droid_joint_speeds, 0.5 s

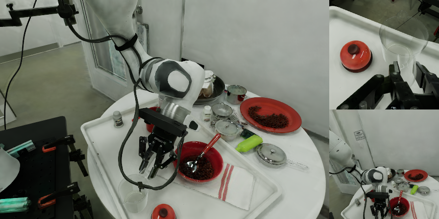R joints 8 38 -15 -116 -17 114 -27, 404 -154 89, -61 -35 -71, -53 85 4, 24. Camera 308 -486 587, 33 72 -61, 91 -42 0

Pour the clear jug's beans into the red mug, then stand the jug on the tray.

[0.00, 0.00, 0.00, 0.00, 0.01, 0.00, 0.00, 1.00]
